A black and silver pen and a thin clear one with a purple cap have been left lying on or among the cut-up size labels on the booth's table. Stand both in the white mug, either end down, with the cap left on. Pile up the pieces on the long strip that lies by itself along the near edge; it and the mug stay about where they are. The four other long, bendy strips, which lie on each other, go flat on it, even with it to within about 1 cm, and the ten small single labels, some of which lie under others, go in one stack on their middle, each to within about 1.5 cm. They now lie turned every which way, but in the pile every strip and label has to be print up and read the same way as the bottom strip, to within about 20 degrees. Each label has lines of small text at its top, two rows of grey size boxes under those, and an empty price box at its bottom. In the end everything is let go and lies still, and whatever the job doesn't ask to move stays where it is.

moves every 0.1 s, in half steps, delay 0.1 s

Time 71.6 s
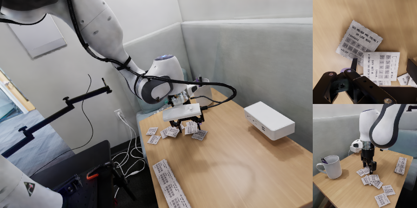C529 R490626386500600500401500516077e435468350

R503502500500500500461
R503502500500500500463
R503502500500500500474
R502502499500500500484
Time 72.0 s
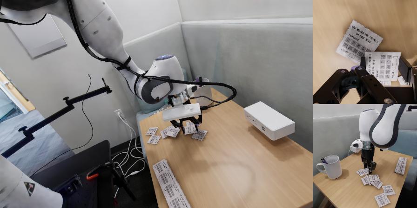C529 R491626386500600500401500516054e435468350

R500504500500500500485
R500504500500500500485
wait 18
R500494497
R499484496
R488464473500492500490
R477442449500486500490
R458432411500478500490
R445426382502472499490
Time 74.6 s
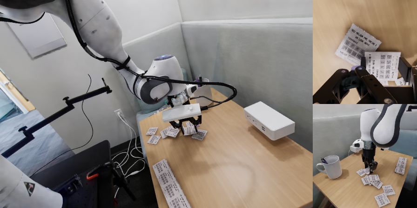C529 R489625381499600499401499511054e435465348

R434434363502468499490
R424446358503466497490
R420454359503464497490
R419460364504464499490
